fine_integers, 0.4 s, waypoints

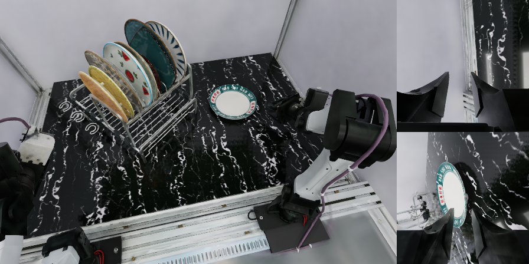R 376 -386 70, 87 9 -49, -43 -36 -83, 26. L 186 412 200, 72 43 -54, -7 -74 -67, 36. Camera -120 2 716, 56 -11 -82, -20 -98 0
37636,-38571,6964,-19077,12302,-10416,2593,18592,41207,19958,-22616,4500,-9359,3580

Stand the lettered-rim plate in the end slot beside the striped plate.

39390,-37619,5739,-19152,11478,-10979,2578,18603,41184,19959,-22616,4501,-9359,3556
